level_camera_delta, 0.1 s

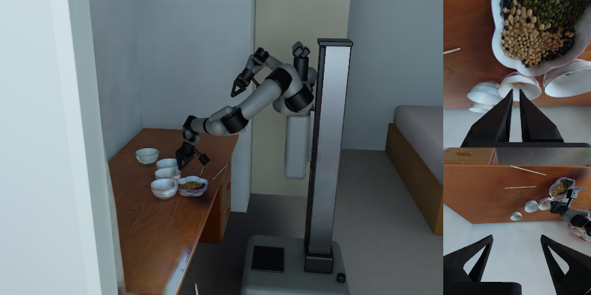R 59 471 2045, -57 82 1, -11 -7 -99, 89. L -182 753 1806, -33 93 13, -34 1 -94, 11. Camera 845, 0 34 94, 100 0 0

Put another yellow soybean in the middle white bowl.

L518499492499518500499
